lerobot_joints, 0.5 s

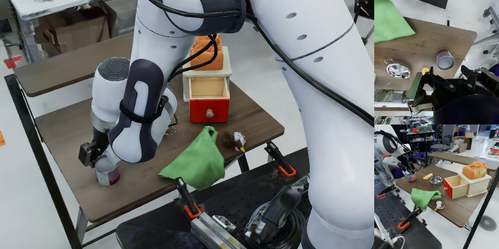R joints 31 36 -6 -128 -18 182 27, 524 277 83, 28 8 -96, -30 95 0, 87. Camera -317 436 954, 67 -31 -68, -42 -91 0
{"j1.pos": 31.4, "j2.pos": 36.1, "j3.pos": -5.8, "j4.pos": -128.4, "j5.pos": -18.3, "j6.pos": 181.6, "j7.pos": 26.8, "grip.pos": 100}

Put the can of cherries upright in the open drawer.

{"j1.pos": 32.5, "j2.pos": 41.1, "j3.pos": -6.9, "j4.pos": -126.1, "j5.pos": -18.1, "j6.pos": 184.4, "j7.pos": 27.4, "grip.pos": 100}
